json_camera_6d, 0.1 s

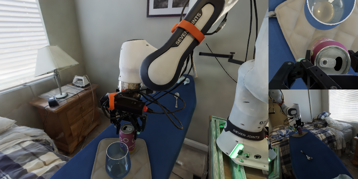R -28 175 515, -9 95 29, -94 -17 29, 69. Camera 454, -1 -90 -43
{"arm": {"position": [-0.028, 0.175, 0.515], "rotation": [-0.327, 0.243, -0.913, -0.941, -0.172, 0.291], "gripper": 0.069}}

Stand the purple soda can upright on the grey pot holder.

{"arm": {"position": [-0.024, 0.173, 0.517], "rotation": [-0.318, 0.254, -0.913, -0.944, -0.169, 0.282], "gripper": 0.088}}
